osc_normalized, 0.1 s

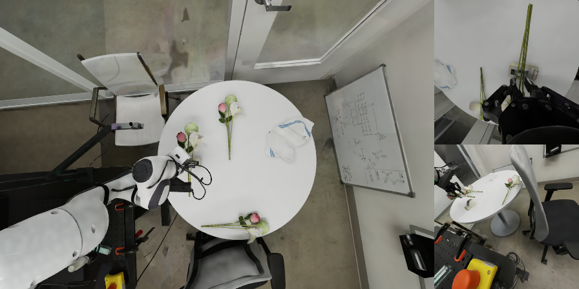R 480 263 125, 24 -1 -97, -97 5 -24, 30. Camera 622 292 961, 0 7 -100, 100 -8 0

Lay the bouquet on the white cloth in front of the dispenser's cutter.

[-0.068, 0.000, -0.003, 0.003, -0.003, -0.010, 1.00]
